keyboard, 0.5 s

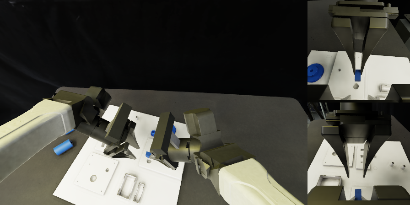R -13 470 170, -83 51 23, 26 -1 97, 10. L -74 471 182, 80 57 -20, -23 -2 -97, 31. Camera 569, -2 78 63, 100 3 0

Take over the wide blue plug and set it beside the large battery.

R> x10 L> x1
